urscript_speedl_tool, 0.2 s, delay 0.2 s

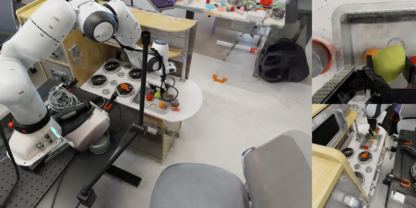R 23 930 938, -2 100 -10, -89 2 45, 42. Camera 994, 1 73 68, 100 -1 0

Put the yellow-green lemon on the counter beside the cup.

speedl(in_tool([-0.091, -0.200, 0.054, 0.19, -0.30, 0.01]), a=5)
rq_move(248)
